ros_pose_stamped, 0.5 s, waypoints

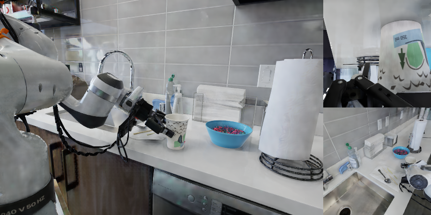R 457 42 61, 56 -66 -50, 76 65 1, 88. Camera 6 -419 294, 62 75 -22, 77 -63 3
pose: {position: {x: 0.4568, y: 0.0425, z: 0.0605}, orientation: {x: 0.366, y: 0.785, z: -0.207, w: 0.455}}
gripper: {position: 0.0882}

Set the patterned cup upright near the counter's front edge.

pose: {position: {x: 0.4629, y: 0.0435, z: 0.0557}, orientation: {x: 0.359, y: 0.788, z: -0.209, w: 0.454}}
